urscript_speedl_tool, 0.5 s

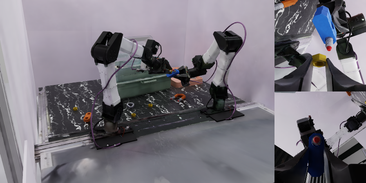R 220 427 1344, -97 21 -11, 23 69 -69, 26. L 176 380 1268, 53 57 63, 14 -79 59, 22. Camera 583, 0 37 93, 100 0 0

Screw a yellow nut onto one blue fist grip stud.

speedl(in_tool([0.000, 0.000, 0.000, 0.00, 0.00, 0.00]), a=5) # right
rq_move(255) # right
speedl(in_tool([0.004, -0.002, 0.002, 0.00, 0.02, 0.00]), a=5) # left
rq_move(253) # left
